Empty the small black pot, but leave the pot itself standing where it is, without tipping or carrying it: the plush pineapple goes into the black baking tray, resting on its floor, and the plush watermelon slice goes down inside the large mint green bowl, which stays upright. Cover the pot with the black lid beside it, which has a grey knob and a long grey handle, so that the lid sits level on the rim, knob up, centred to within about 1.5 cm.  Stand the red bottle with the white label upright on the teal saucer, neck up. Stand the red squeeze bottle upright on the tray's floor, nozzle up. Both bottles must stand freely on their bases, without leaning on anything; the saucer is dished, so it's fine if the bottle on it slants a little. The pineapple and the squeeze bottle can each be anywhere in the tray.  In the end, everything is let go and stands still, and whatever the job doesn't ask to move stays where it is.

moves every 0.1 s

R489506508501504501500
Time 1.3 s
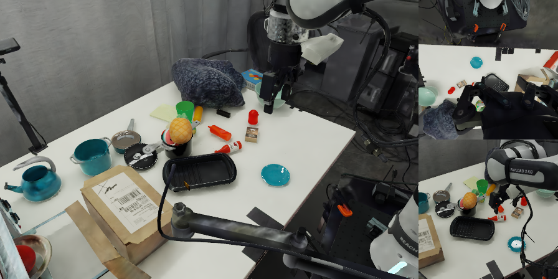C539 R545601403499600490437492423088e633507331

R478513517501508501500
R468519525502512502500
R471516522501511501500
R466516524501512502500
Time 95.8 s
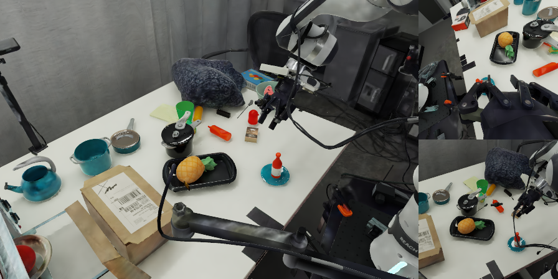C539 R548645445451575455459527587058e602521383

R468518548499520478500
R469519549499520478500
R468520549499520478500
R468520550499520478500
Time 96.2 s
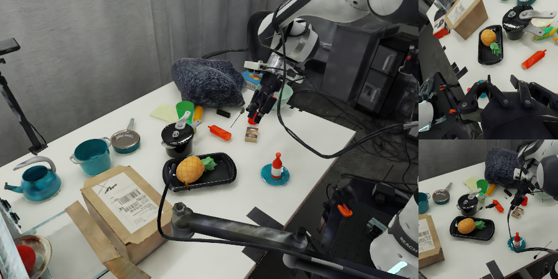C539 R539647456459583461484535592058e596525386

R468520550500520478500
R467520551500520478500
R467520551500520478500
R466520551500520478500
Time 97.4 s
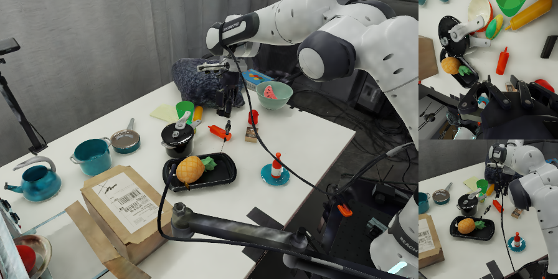C539 R518659481490595471551530580058e574555398

R491521513500505493500
R492519511500504494500
R493517510500503495500
R493517509500503495500
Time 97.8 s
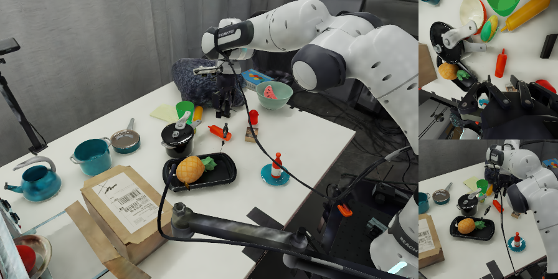C539 R516662483494595470557528577058e573562400

R493517509500503495500
R495515508500502496500
R497513507
R498511506
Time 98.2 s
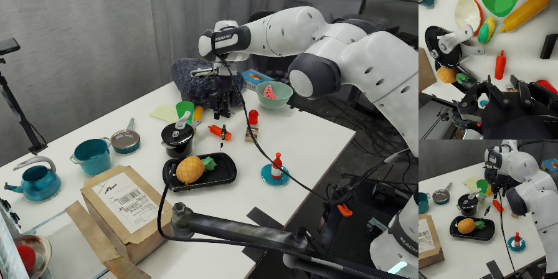C539 R515664483496596471560526576058e572566401

R499509505
R499508505
R500507504
R499507504
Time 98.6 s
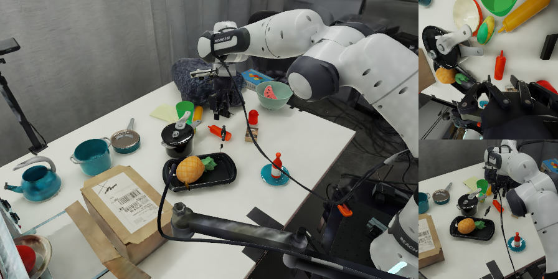C539 R515665484497596471560525576058e572568402

R499505504
R499502504
R499499502
R499498501
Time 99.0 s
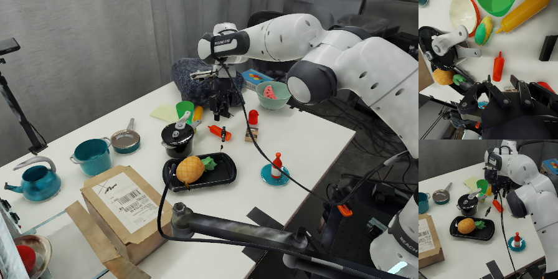C539 R515666485498596471560525576058e572570403

R498497499
R498498498
R499499498
R500500498
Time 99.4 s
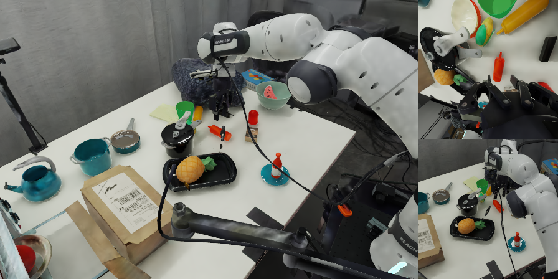C539 R514666485497596471560525576058e572571403

hold
hold
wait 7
R496513499500502500500
R492524499500503500500
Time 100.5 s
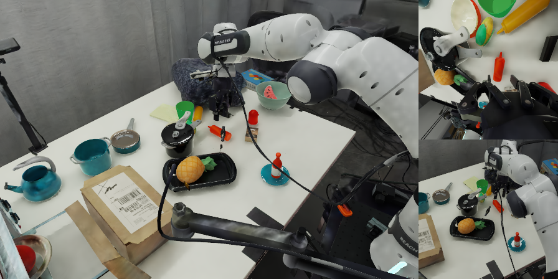C539 R514666484497595470560525576058e572571403

R489532499500504500500
R489532503501503501500
R489530506502502501500
R489526509502502502500
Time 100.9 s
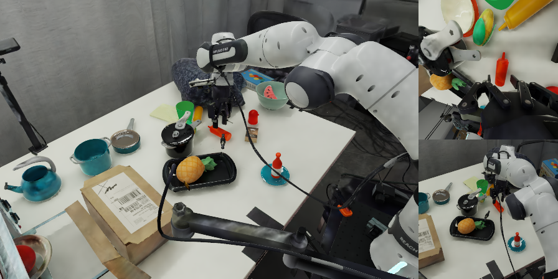C539 R513674482498595468563526574058e571574403

R489522510503502502500
R489518510503501503500
R490520508502501503500
R490522507502501503500e497526501
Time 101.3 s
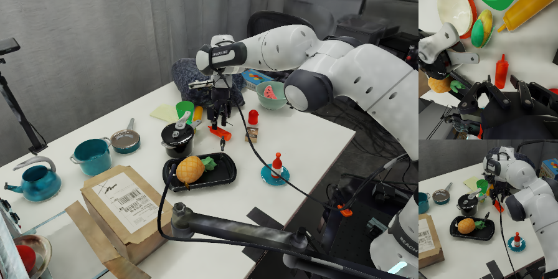C539 R513676482498595469563526573058e571576404

R490524507502501503500e497528501
R491527507
R493529506
R494528505
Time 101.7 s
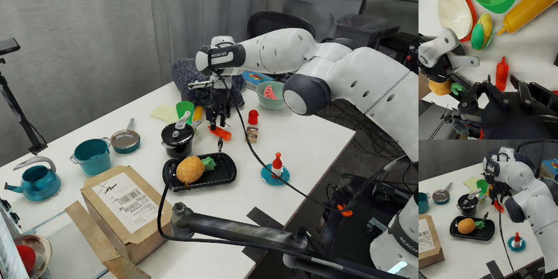C539 R511677483496595469564526572058e571578403

R494527505
R494524505
R494523505
R494522505
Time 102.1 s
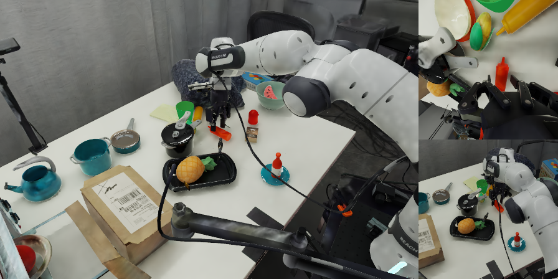C539 R512678483497595469564526572058e571579404

R494521505
R494521505
R494521504
R494521504
R494520504
R494520504
R494520504
R494520504
R494520504
R494520504
R500500500500500500500
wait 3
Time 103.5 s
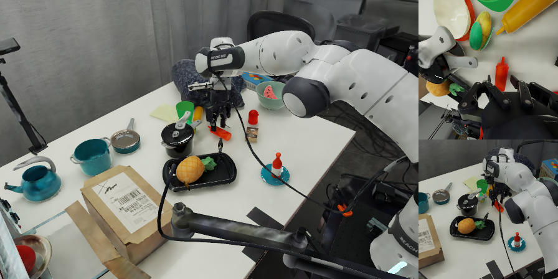C539 R512678483497595469564525572058e570579403

hold
R499502501
R499502501
R499503501
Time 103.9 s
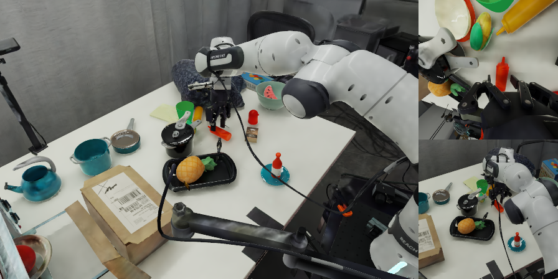C539 R512678483497595469565526572058e570579403

R500502501
R500502501
R500502501
hold
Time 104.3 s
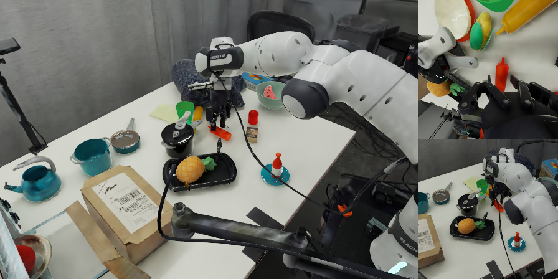C539 R512678483497595469564526572058e570579403

hold
R499501501507499497500
R499501502514498494500
R498501502520497491500
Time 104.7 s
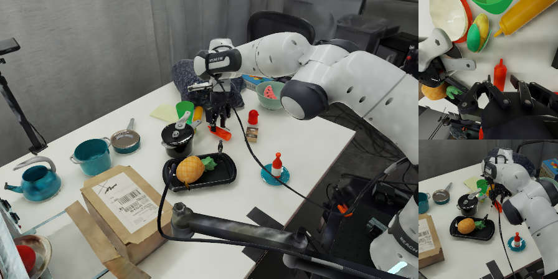C539 R511680485499597476564519574058e568578401

R499497498522496489500
R501497495518496490500
R504499493513498492500
R507499494508500495500e484483476
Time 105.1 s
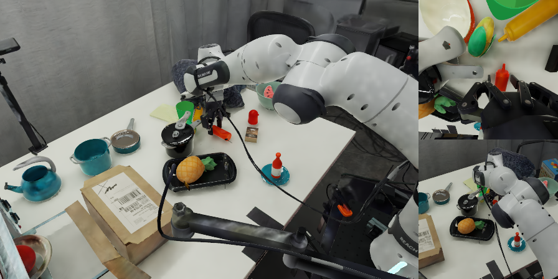C539 R509682485508599493561501579058e560573392

R508500497505501497500e489490484
R505500498503501499500
R501503498
R499506498
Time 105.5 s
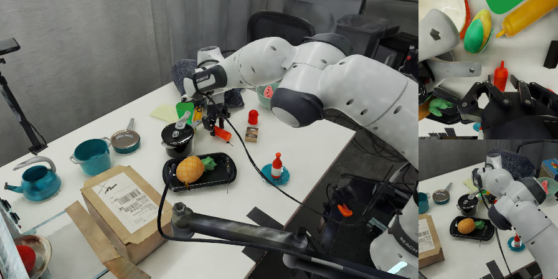C539 R511683485510599495562497578058e558573390

R498508499
R497506499
R496504499e496504496
R495501499e496502496
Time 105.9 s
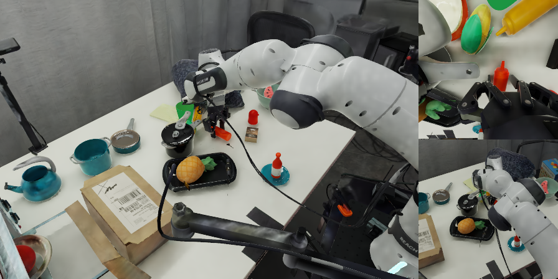C539 R512685485510599495563497578058e558574389

R495499500
R495499499
R496499498
R497499499
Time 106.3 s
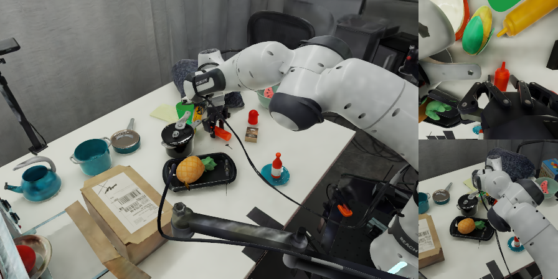C539 R511685484510599496562497578058e557574389

R498499500
hold
hold
hold
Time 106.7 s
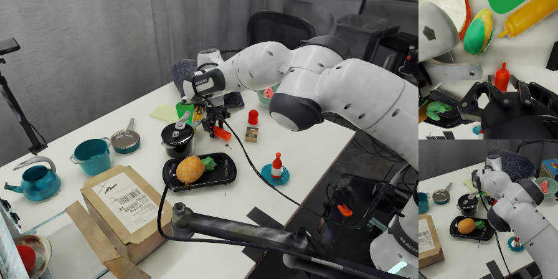C539 R511685485510599496562497579058e557574389

hold
hold
R500500499500501500460
R500500499500501500460
R500500499500501500460
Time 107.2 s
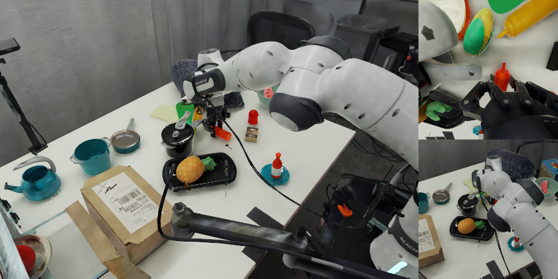C539 R511685485510599496562497578041e557574389

R500499499500500500460
R500499499500500500464
R501500499500500500473
R501500499500500500473
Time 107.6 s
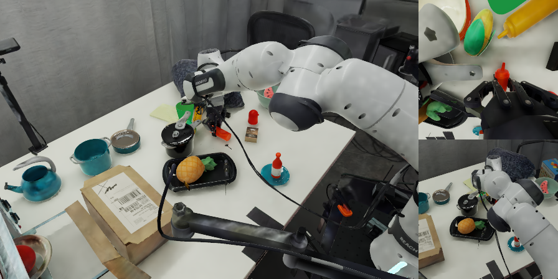C539 R511684485509599496562497578028e557574389

R501500499500500500473
hold
hold
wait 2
R504490496
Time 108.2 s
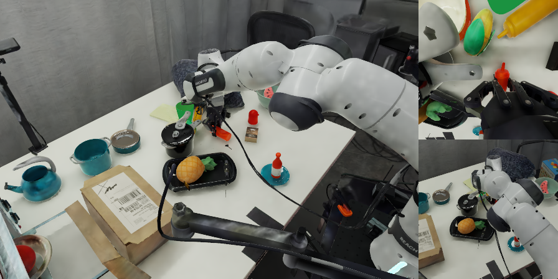C539 R511684485509600497562497578028e557573388

R507480494
R515467487
R521456482
R517462483
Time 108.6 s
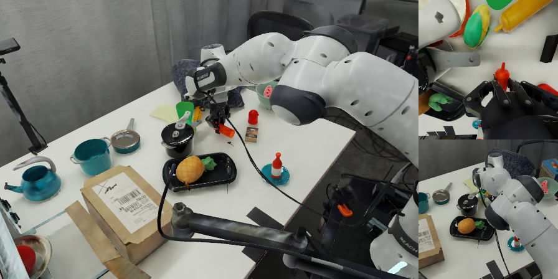C539 R515678483510599497562496578028e556567385

R511473485
R506485490e499484490
R504494495
R502498500
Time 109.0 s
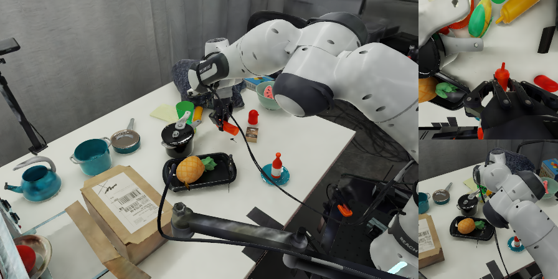C539 R517673479510599496562497578028e556560381

R498499502
R497499503
R496498504
R496498503
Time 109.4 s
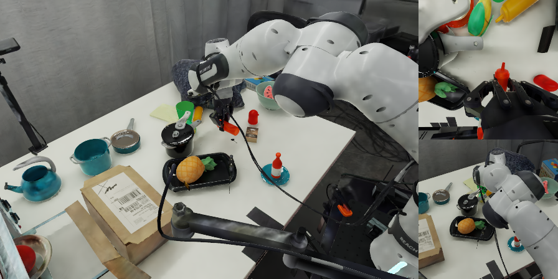C539 R518673479510599496562497578028e556560381

R496499503
R496499502
R497500502
R498501502
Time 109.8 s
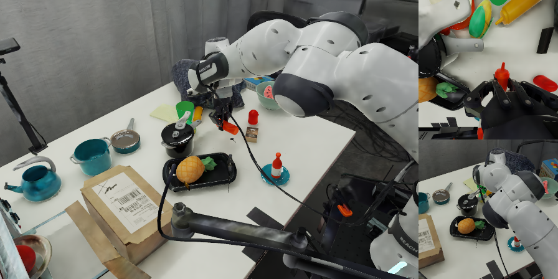C539 R517672479509600497562497578028e556560381

R499501501
R500502501
R500502501
R501502501
R501502501
R501502501
R501502500
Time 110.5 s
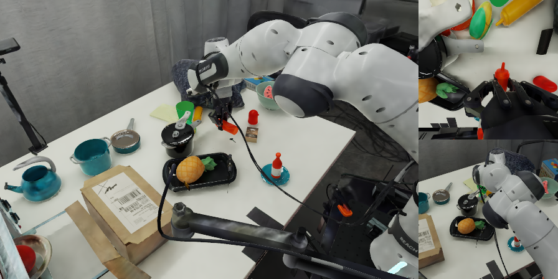C539 R517673480509600497562497579028e556560381

hold
hold
hold
hold
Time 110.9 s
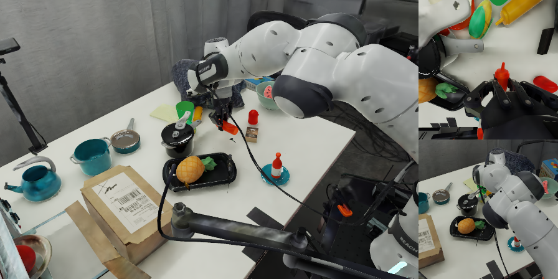C539 R517673480510599496562497579028e556560381

hold
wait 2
R499491494499496506490
R498482489498491513490
R498473483498486519490
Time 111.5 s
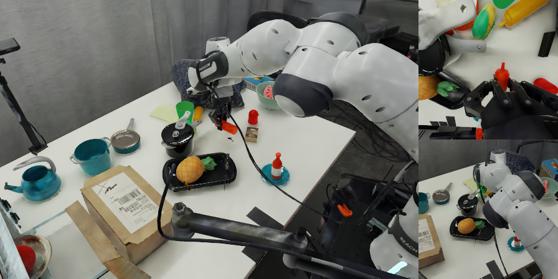C539 R516672480505600496558501582027e557559381

R500465478498484523490
R500462472497484525490
R500462467497483525490
R500466463497483525490
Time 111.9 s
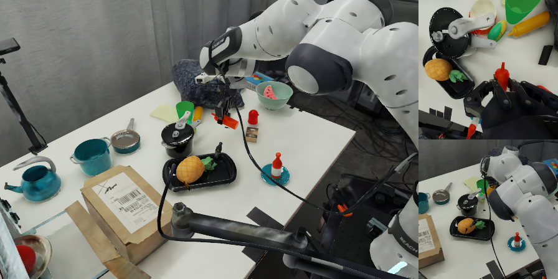C539 R514663477484598491542515589027e563547381

R500470461498483525490
R500476458498483525490
R501480456498483524490
R502485454499483524490
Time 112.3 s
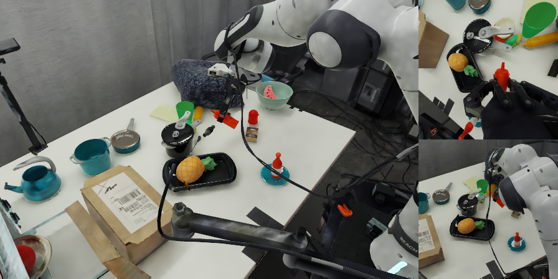C539 R513656469462591484521526594027e572538381

R503488452499483523490
R503492449498483523490
R504494447497483523490
R504495446497483522490
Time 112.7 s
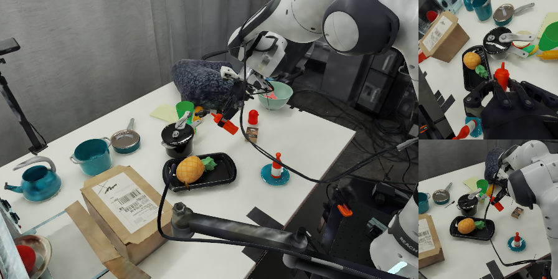C539 R512654459445580474498530596027e578533383

R504496447497483522490
R503496447498483522490
R503497447498483522490
R503498448498484522490
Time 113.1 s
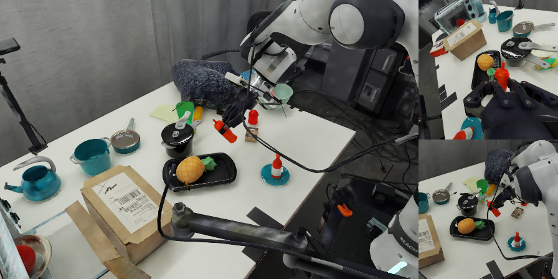C539 R511654448434564462475528592027e582533386

R504499448497484522490
R504500449497484521490
R504503451497484521490
R503506452497483520490
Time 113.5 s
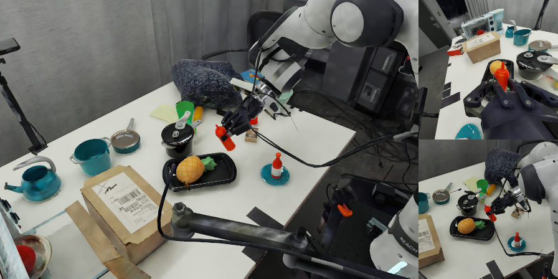C539 R511651436428547449454522586027e584535390

R502508452497483520490
R500512456497483520490
R498516460497483520490
R495524468497483520490
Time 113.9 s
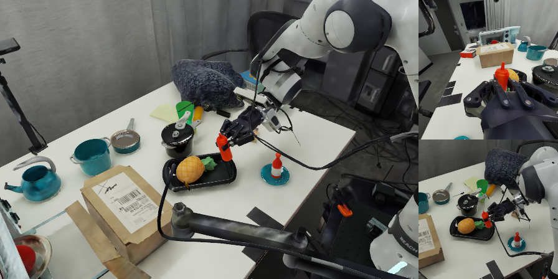C539 R511652425428529437437510577027e584541395

R494531474497483520490
R496529481497487513490
R499531486498489507490
R501529489498491503490
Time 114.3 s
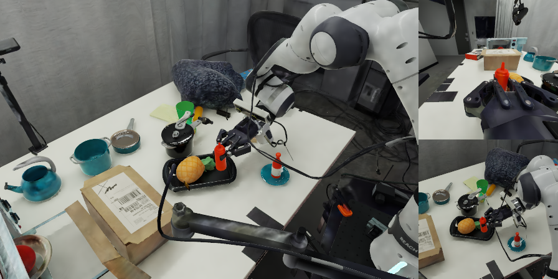C539 R508659422431516430429500570027e582552402

R502526490499492502490e499526513
R503520489499493500490
R505519489499494498490
R506518489499495497490
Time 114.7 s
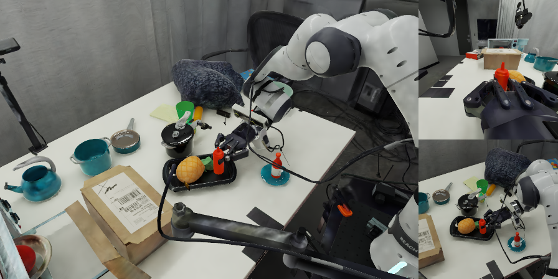C539 R507663422431514428428498569027e581558405

R507518488500495497490
R507518487500495497490
R506518487500495496490
R506519487499495496490
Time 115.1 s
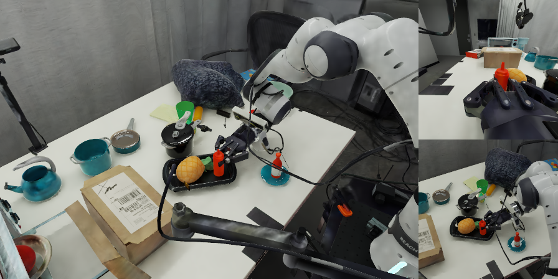C539 R508666422432513428427497569027e581560406

R506517488499495496490
R506514488500495496490
R506512488500495496490
R506509488500495496490
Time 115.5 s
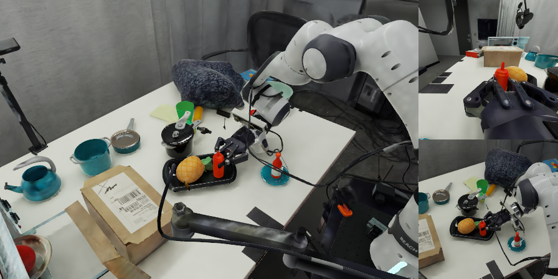C539 R507667422432513428427497569027e581562406

R507509488500495496490
R507509487500495496490
R505508489499497497490
R503506493499498497490
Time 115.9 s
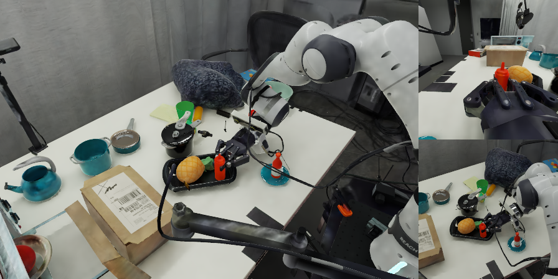C539 R509668419435514425425498566027e581562406

R501504497
R501504499
R501504500
R501504500
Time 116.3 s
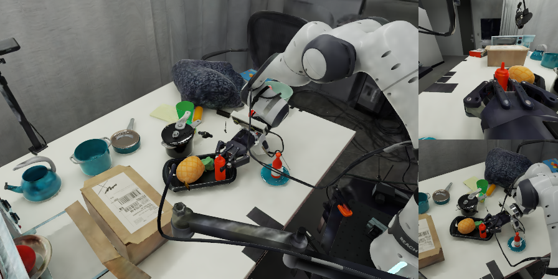C539 R509669419435514425424500565027e581562406

R501504500
R501503500
R501503500
R501503500
R501503500
R501503500
R501503500
